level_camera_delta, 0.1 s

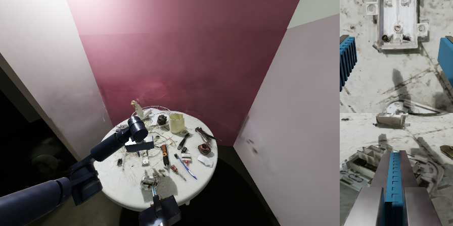R -89 602 245, -38 29 88, 92 1 40, 0. L -183 569 435, -3 99 14, 98 0 20, 51. Base. Camera 666, 0 48 88, 100 0 0

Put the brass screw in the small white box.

done
